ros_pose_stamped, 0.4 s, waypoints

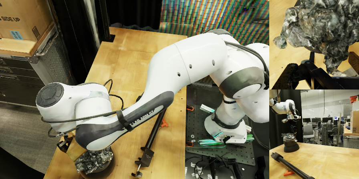R 609 336 154, 0 0 -100, 51 86 0, 61. Camera 352 514 852, 14 -56 -82, -97 -24 0
pose: {position: {x: 0.6092, y: 0.3361, z: 0.1542}, orientation: {x: 0.266, y: 0.964, z: 0.000, w: 0.002}}
gripper: {position: 0.0612}

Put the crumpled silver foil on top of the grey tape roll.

pose: {position: {x: 0.6088, y: 0.3342, z: 0.2002}, orientation: {x: 0.268, y: 0.963, z: 0.000, w: 0.003}}
gripper: {position: 0.0615}
